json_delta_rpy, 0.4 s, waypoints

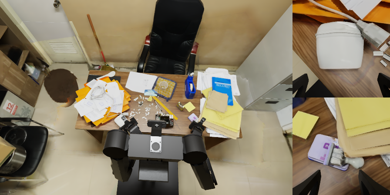R 279 -357 71, 63 -28 -72, -50 -86 -10, 55. L 241 217 68, 45 46 -76, 71 -70 0, 100. Camera -159 48 1349, 46 1 -89, 6 -100 2

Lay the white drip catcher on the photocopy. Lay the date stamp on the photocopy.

{"right": {"position": {"x": 0.8, "y": 1.1, "z": -8.4}, "rotation": {"roll": -3.7, "pitch": -3.9, "yaw": -10.7}}, "left": {"position": {"x": 0.0, "y": -0.2, "z": -0.1}, "rotation": {"roll": -0.1, "pitch": 0.0, "yaw": 0.0}}}
